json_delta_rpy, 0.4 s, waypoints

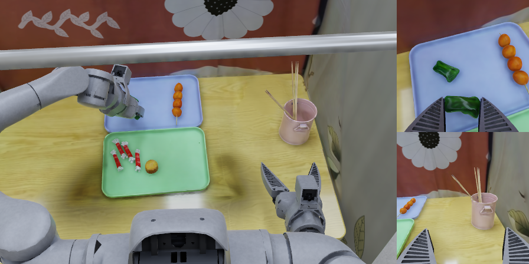R 356 -265 158, 93 -2 -37, -3 -100 -1, 119. L 626 155 62, 47 -12 -87, -26 -97 -1, 56. Camera -236 -16 1149, 58 -2 -81, -4 -100 0

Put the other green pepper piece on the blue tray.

{"left": {"position": {"x": 94.9, "y": 21.5, "z": 4.9}, "rotation": {"roll": -0.7, "pitch": -1.4, "yaw": 9.7}, "grip": 0.43}}
